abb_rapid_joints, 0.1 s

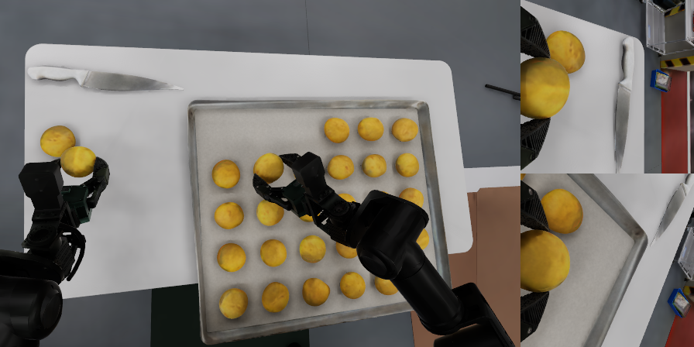R joints -40 -20 45 -90 -49 60 -14, 557 -4 81, 53 37 -77, 58 -81 1, 69. L joints -14 44 -10 -91 56 45 17, 567 410 74, 72 5 -70, 6 -100 0, 66. Camera 449 196 857, 11 -23 -97, -2 -97 23
T_ROB_R: MoveAbsJ [-39.8,-19.7,45.4,-89.6,-48.6,59.7,-14.2], vmax, fine, tool0;
T_ROB_R: g_MoveTo 69.1;
T_ROB_L: MoveAbsJ [-13.8,44.2,-10.4,-91.2,56.0,44.5,16.5], vmax, fine, tool0;
T_ROB_L: g_MoveTo 66.3;

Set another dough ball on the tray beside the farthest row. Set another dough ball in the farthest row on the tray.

T_ROB_R: MoveAbsJ [-40.9,-16.8,38.8,-81.1,-49.4,58.8,-19.7], vmax, fine, tool0;
T_ROB_R: g_MoveTo 67.3;
T_ROB_L: MoveAbsJ [-15.9,42.3,-12.9,-92.2,55.1,45.9,17.4], vmax, fine, tool0;
T_ROB_L: g_MoveTo 63.9;
